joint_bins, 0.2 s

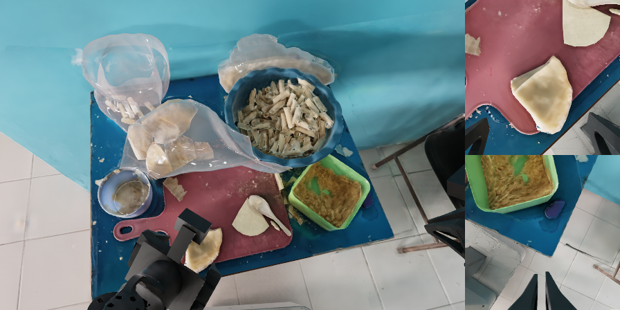R joints -40 -84 84 131 -80 -35 -25, 345 -268 143, 33 22 -92, 55 -83 0, 7. L joints -33 -7 -3 -127 -56 47 58, 326 127 75, 42 -26 -87, -55 -84 -2, 88. Camera 287 66 581, 40 -4 -91, -4 -100 3

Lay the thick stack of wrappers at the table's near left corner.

128 128 128 128 127 129 128 20 129 125 128 136 130 124 123 251
